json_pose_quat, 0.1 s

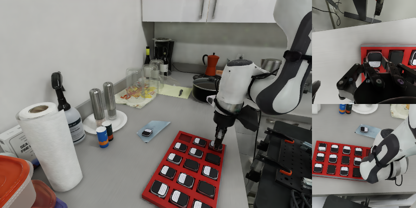R 357 115 38, 0 0 -100, -23 97 0, 40. Camera 248 645 483, 56 -67 -48, -76 -65 2
{"arm": {"position": [0.357, 0.115, 0.038], "rotation": [0.002, -0.118, 0.993, 0.002], "gripper": 0.040}}

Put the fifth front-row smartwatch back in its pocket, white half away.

{"arm": {"position": [0.359, 0.115, 0.038], "gripper": 0.000}}
